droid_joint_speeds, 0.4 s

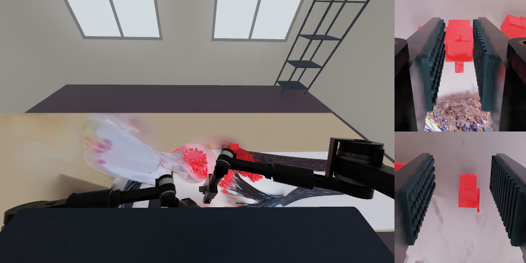R joints -38 76 -73 60 64 -25, 360 -63 69, 0 14 -99, 100 -3 -1, 35. L joints 50 76 -83 131 -52 15, 252 -39 62, 1 -38 -92, 100 4 -1, 16. Torso joints 404. Base. Camera 105 -2 893, 70 -2 -72, -1 -100 2

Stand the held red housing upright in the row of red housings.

[0.02, 0.28, 0.26, -0.09, 0.20, 0.07, 0.56, -0.01, 0.21, 0.13, 0.09, -0.25, -0.11, 0.86, 0.000, 0.000, 0.000, 0.000]
